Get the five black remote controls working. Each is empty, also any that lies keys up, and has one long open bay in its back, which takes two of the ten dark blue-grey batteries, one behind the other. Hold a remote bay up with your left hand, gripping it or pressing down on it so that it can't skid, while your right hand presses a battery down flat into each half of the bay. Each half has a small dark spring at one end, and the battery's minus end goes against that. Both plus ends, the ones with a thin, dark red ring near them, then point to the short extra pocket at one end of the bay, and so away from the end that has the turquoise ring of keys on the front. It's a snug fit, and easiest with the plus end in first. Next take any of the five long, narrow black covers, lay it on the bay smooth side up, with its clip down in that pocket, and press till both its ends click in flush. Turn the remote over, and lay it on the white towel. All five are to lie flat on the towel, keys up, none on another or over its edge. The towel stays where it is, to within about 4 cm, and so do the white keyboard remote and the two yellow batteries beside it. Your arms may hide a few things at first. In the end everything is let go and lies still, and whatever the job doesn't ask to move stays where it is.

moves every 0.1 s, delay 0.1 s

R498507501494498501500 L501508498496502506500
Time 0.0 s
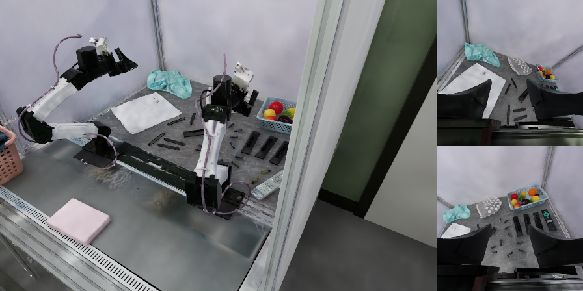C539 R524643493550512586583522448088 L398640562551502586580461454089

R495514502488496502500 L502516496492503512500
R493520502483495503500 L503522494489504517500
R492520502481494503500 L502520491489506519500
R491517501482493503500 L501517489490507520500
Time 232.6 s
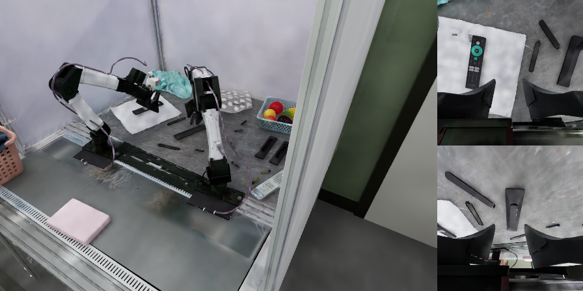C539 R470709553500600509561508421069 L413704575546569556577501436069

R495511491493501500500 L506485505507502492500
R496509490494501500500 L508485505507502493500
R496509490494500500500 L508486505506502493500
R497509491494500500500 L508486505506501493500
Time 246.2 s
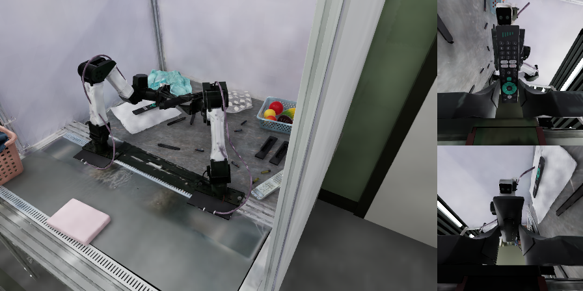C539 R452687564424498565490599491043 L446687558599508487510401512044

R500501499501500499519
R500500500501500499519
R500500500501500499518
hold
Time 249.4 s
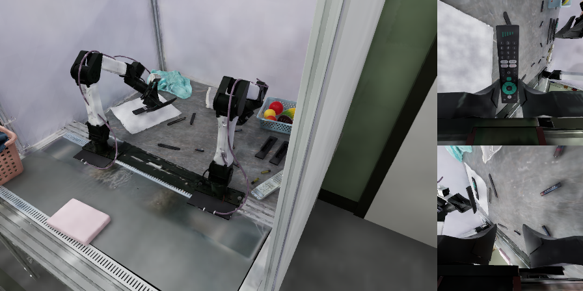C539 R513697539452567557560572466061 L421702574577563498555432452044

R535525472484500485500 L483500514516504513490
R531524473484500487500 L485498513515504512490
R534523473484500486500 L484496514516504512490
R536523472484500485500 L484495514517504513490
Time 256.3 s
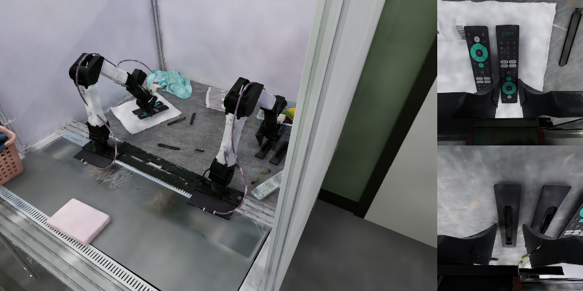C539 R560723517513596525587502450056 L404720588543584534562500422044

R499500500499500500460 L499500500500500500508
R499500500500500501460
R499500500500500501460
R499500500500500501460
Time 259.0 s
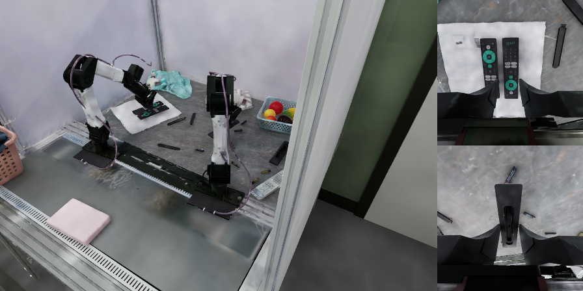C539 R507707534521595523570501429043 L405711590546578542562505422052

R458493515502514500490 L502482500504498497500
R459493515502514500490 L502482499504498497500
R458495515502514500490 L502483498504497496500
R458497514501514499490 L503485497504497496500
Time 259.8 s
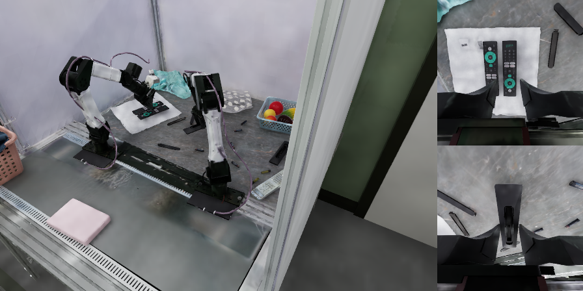C539 R480710542522596518557502418043 L406707588548575545563506422056

R459498512501513500490 L506485497505493493500
R459500511500513500490 L506485497504492493500
R460500509500512499490 L507486497504492493500
R472497504500510499490 L506487499504493494500
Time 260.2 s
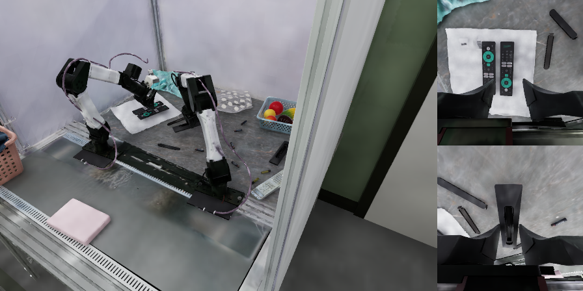C539 R466712547522596516549503413043 L407705586549573548566506425070

R483503500500507499490 L506487498504493494500
R492507497499506499490 L505487498504492493500
R495510499500504499490 L506486497504492493500
R496509500500503499490 L505486500504493494500
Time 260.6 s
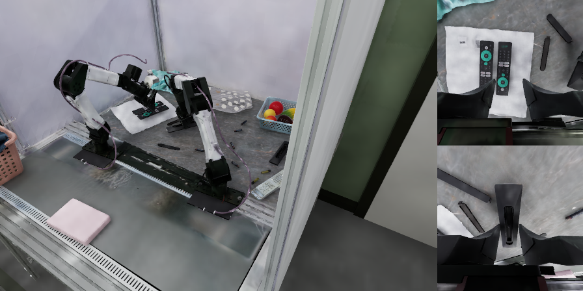C539 R458716549523596513543502410043 L408705583549571551569504428070

R496509500 L506486500505493493500
R496508500 L506487500505493493500
R497509499 L505488498504493493500
R497509498 L505486500504494494500
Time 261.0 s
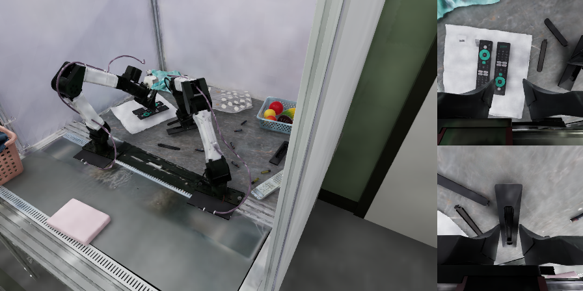C539 R458719549524596513541502409043 L409704581549568554572503431070

R497509498 L506485500504493493500
R497508498 L506486499504493493500
R497507498 L506487497504492493500
R497505498 L505487499504493493500
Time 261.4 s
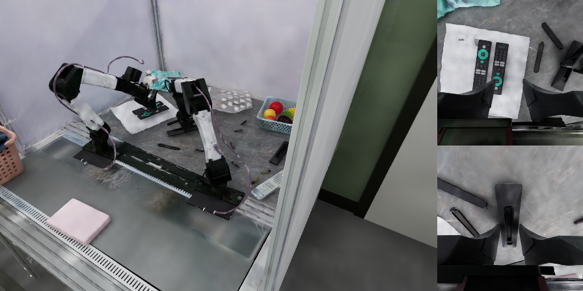C539 R458722549524596512541502409043 L410703579549566556575501434070

R497503498 L504488502504494494500
R497501498 L502489504504495495500
R497501497 L502489504504496496500
R498501496 L502489504504497496500
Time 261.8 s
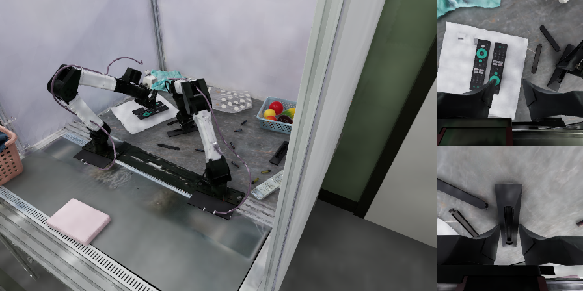C539 R458723550524596513541502409043 L411703578549565558576499436070

R498501496 L503489504504497496500
R498501496 L503490504503498497500
R498500497 L502494503502498498500
R498500497 L500498501
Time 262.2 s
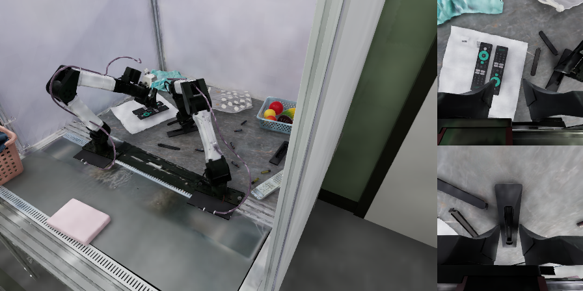C539 R458723550524596513541502409043 L412701579550562561578499437070

R498500497
R498500498
R498500498
R499500498
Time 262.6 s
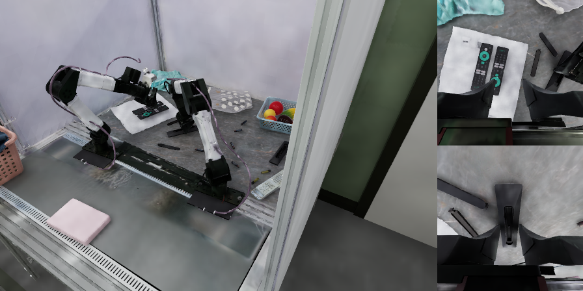C539 R458723549525596513540502409043 L412700579550561562579499438070

hold
hold
hold
hold
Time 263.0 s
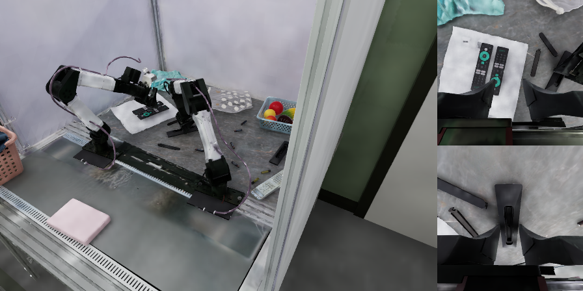C539 R458723549525596514540502408043 L412700579550561562579499438070

R499500499499500500515
R500500499499500500515
R500500499499500500514
hold
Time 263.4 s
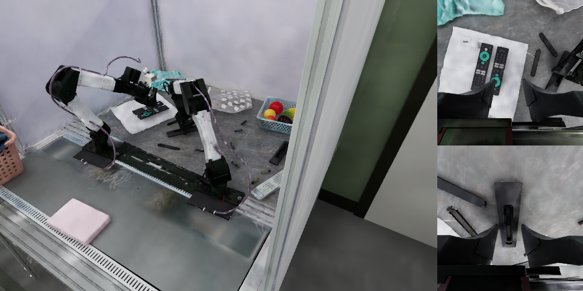C539 R457723549524596513541502409056 L412700579550561562579499438070

R504499503
R505499503
R504499503
R503490505503500501500 L507503487501505498500
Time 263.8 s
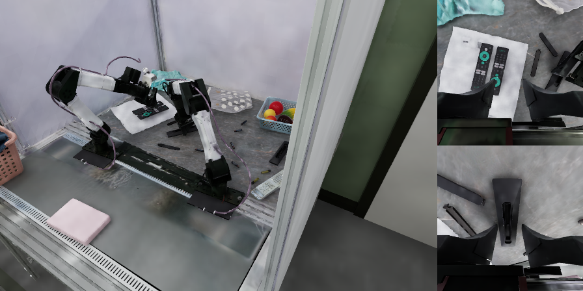C539 R456723548524596513541501409057 L412700579550561562579499438070

R501481506505500502500 L514506475503510496500
R500473508507500503500 L520509464504515494500
R499465509509500504500 L524507462506517492500
R503456506510501505500 L527505464506517491500
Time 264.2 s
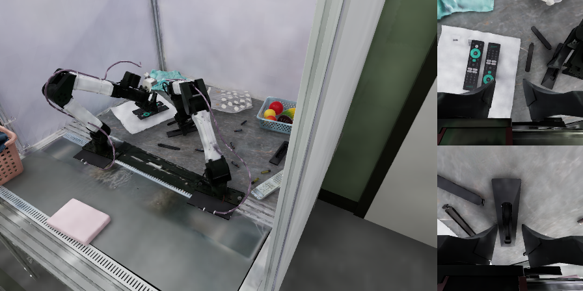C539 R456723548524596512541501409057 L414703571556559558573499432070

R506449502512502507500 L528504464507517490500
R516453489509504508500 L527503468506516491500
R524462479506505509500 L524502472506514491500
R526472477504506510500 L522500477505512491500
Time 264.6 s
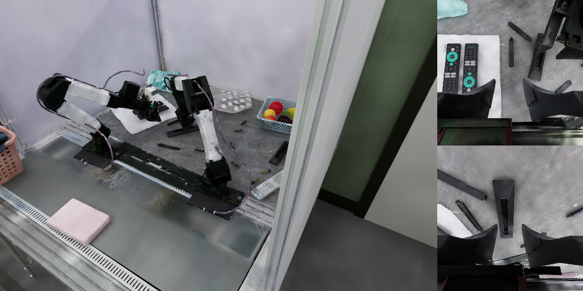C539 R459714545521596516539507408057 L421707559569553550560498420070

R526478476503507510500 L521500478505511491500
R524481476503506511500 L520501477505511491500
R522482476503506511500 L520501478505511491500
R523482475503506511500 L520502480505510492500
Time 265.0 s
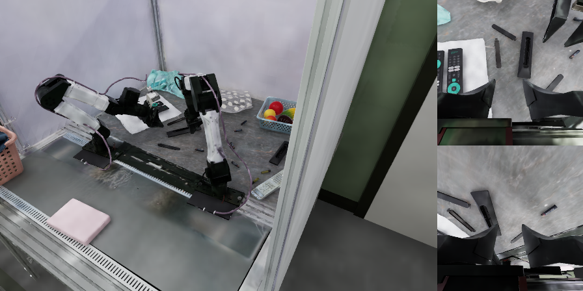C539 R469710534516598510531505405057 L426710552577547543550498413070

R523483475504505511500 L520503483504509492500
R523486475503505510500 L519505484503508493500
R523490473503504510473 L516508490503505495500
R524493473503504510473 L516508496503503495500
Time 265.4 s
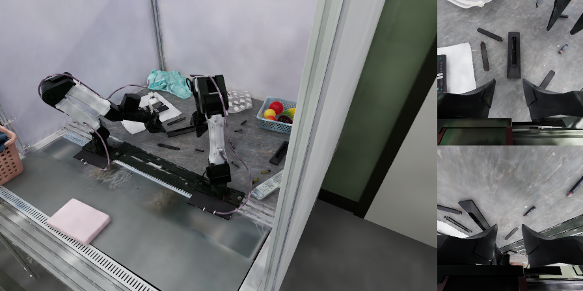C539 R477708525510599507523505403057 L430712546583542537541499409070

R524496472502503510480 L515508500502502495500
R524499473502503510500 L513508503502501495500
R523501473502502509500 L512505503502500495500
R522504473502502509500 L512502503502500495500
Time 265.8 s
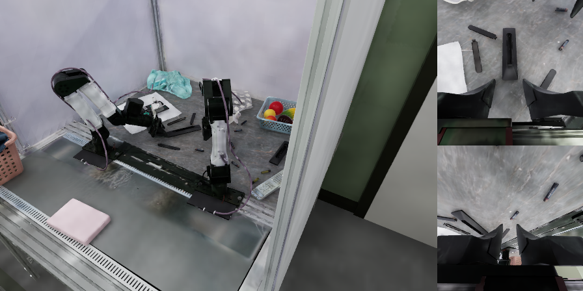C539 R487708514502600503513503401030 L434718544584542534538499407070

R523506473503502509500 L510502503502500495500
R523507474503502509500 L508503503501500496500
R522507476503501508500 L506504503501500497500
R514504485504499506500 L505502503
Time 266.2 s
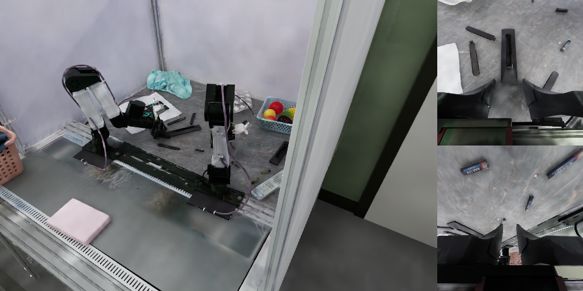C539 R496711503494600500505501400030 L436720544585540534537499407070

R511503488505498505500 L503501502
R509502490505498505500 L502501502
R509503490505499504500 L501503502
R510502492504499503500 L500504501
